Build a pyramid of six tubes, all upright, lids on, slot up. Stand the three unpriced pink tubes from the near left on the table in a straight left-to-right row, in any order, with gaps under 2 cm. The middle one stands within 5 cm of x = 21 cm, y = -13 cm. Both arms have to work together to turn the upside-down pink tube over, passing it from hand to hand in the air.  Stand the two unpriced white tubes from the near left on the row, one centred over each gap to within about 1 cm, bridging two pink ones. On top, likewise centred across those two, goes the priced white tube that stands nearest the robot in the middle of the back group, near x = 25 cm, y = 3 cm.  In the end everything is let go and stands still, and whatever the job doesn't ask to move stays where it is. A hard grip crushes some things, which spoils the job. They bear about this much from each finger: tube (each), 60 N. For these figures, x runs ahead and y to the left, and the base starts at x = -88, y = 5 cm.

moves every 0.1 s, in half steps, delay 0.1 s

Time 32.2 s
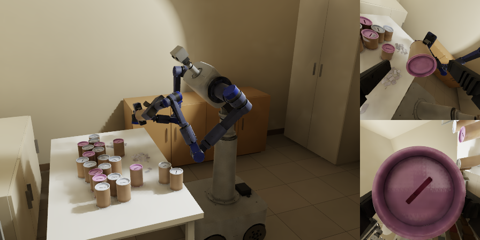C520 R440670731527478406525596484070e495715832 L450655710456542579556443561081e525700649

R492490497511480529490 L504488489
R492486497510480531490 L504488489
R494490500506488519490 L503494492
R497498501
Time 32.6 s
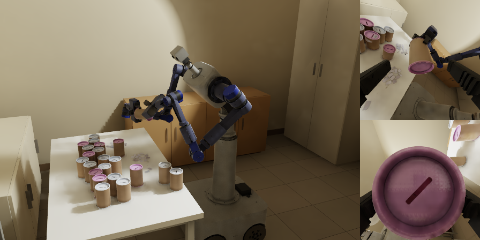C520 R439668731544493410505600494070e477710833 L451653707456542579556443561081e524699647

hold
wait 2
R501504492501500503490e496498499
R504512470504498514490e482488491
R507524443507494528490e463474485
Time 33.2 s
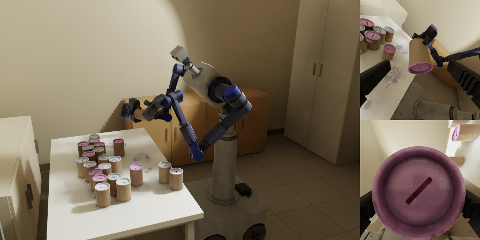C520 R439669729545496411501600496070e474708833 L451653707456542579556443561081e524699647

R510538423512490543490e447462477
R514556412517486555490e435448473
R508572412519482566490e427436472
R498590423522478576490e425428471
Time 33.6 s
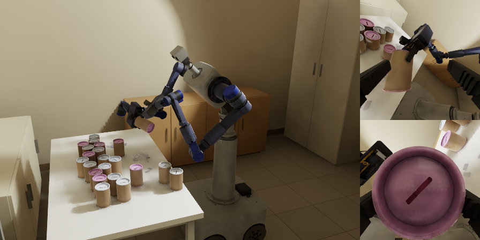C520 R441680713550522416465594504070e463699829 L451653707456542579556443561081e524699647

R478602441524476581490e427420472
R453608464528474584490e430414475
R428606487529470585490e438412478
R406590509531470581490e446414479
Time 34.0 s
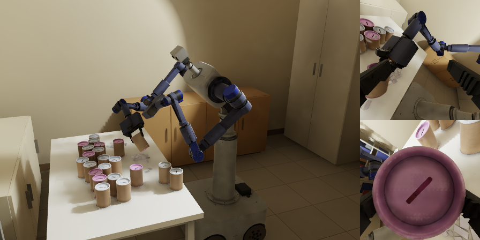C520 R434702702537565433416554506070e448682823 L451653707456542579556443561081e524699647

R391568525530474572490e455418484
R393546532526478558490e465432490
R411526530521484543490e475448491
R447512519512492526490e487470495
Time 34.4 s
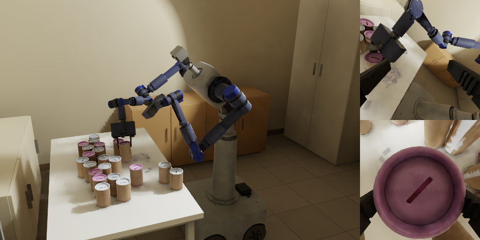C520 R412716707509588454400507494070e439667820 L451653707456542579556443561081e524699647

R481504506506498508490e496488499
hold
hold
hold
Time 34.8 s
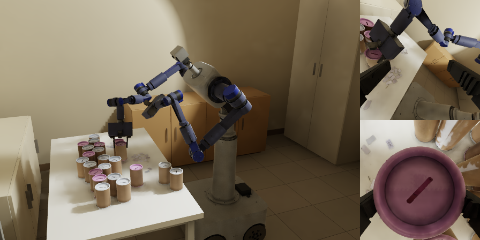C520 R408717709503591458400500492070e437663819 L451653707456542579556443561081e524699647

hold
R497510508
R495520515
R494522517
R494524517
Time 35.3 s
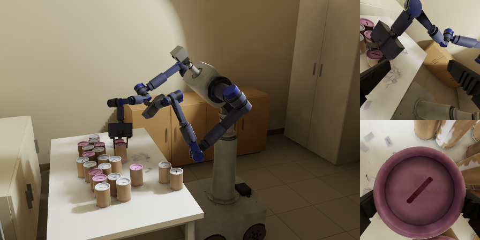C520 R407719710503591458400500492070e437664821 L451653707456542579556443561081e524699647

R497514509
R499510502
R500512500
R502508501500500500514
